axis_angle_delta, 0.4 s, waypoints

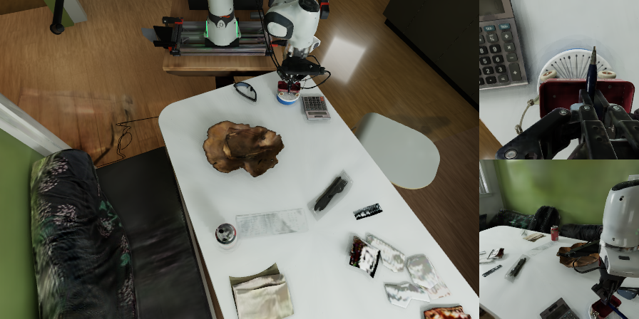R 336 293 90, 0 1 -100, -13 -99 -1, 10. Camera 1101 66 878, -45 1 -89, 1 100 0

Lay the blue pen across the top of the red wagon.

position: 0.1 0.2 -0.2; rotation: 0.93 -0.05 -0.37 0.1; gripper: 2.6
